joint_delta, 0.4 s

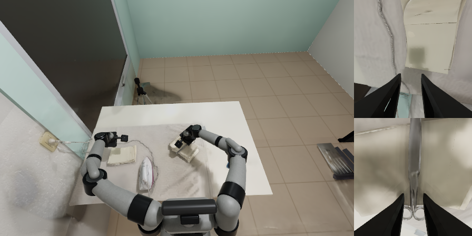R joints -71 22 -75 -76 -11 2 -73, 496 -40 66, -2 -1 -100, 73 68 -2, 29. L joints -82 61 -86 -63 6 -4 -60, 469 466 143, 14 9 -99, -99 -4 -14, 31. Camera -100 25 1129, 62 0 -79, -3 -100 -3

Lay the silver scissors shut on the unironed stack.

R412564510400572527449501 L500500500500500500500501
